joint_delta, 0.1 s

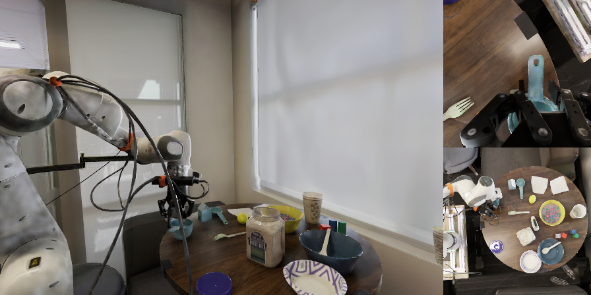R joints 13 -17 19 -135 -2 105 -25, 339 193 73, -13 -21 -97, -84 54 0, 42. Camera 162 -565 409, 44 90 -7, 90 -44 -2

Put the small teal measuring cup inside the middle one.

R500505502523502482504501
